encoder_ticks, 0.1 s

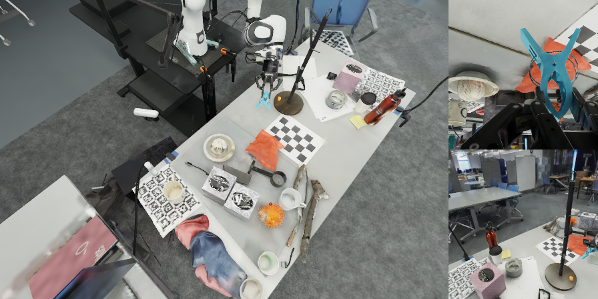R joints 64 43 -65 -137 -33 175 106, 578 -94 167, 37 -59 -72, 87 50 3, 32. Camera 896 -793 1028, -29 35 -89, 76 64 0
2775,2538,1304,490,1677,4042,3257,32

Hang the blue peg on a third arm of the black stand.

2799,2501,1281,462,1662,4025,3236,0
